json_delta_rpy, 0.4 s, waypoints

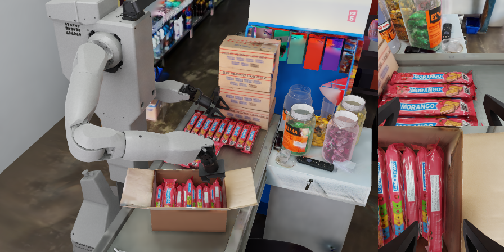R 550 -267 172, 12 31 -94, 93 30 22, 48. L 449 249 167, 93 1 -37, 1 -100 -1, 89. Camera 881 -1517 1321, -28 78 -56, 94 34 0

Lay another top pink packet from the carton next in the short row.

{"right": {"position": {"x": -1.4, "y": -12.1, "z": -43.3}, "rotation": {"roll": -1.4, "pitch": -2.1, "yaw": 0.0}, "grip": 0.46}, "left": {"position": {"x": 0.0, "y": 2.0, "z": -2.0}}}
